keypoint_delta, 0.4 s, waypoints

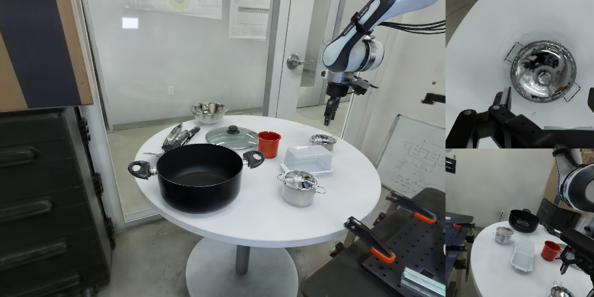R 437 333 911, 1 100 1, -56 1 -83, 79. Camera 446, 1 45 89, 100 -2 0

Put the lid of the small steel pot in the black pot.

R498553501487502479513500518
